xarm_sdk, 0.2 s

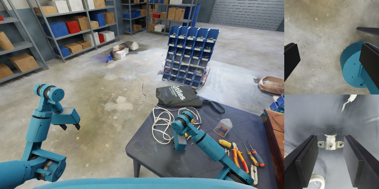R 442 -213 26, 0 1 -100, -100 8 0, 30. L 476 416 179, 5 -2 -100, 0 -100 2, 72. Base. Camera 59 2 800, 75 0 -66, 0 -100 0
right.set_servo_cartesian([441.9, -213.5, 26.3, -179.9, 0.5, -94.4])
right.set_gripper_position(351)
left.set_servo_cartesian([476.4, 416.4, 179.0, 179.1, -2.7, 0.2])
left.set_gripper_position(850)
base.move(0.0, 0.0, 0.0)

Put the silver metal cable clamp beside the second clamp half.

right.set_servo_cartesian([443.0, -212.4, 25.4, -179.8, 0.6, -94.4])
right.set_gripper_position(0)
left.set_servo_cartesian([476.4, 416.3, 178.9, 179.0, -2.6, 0.2])
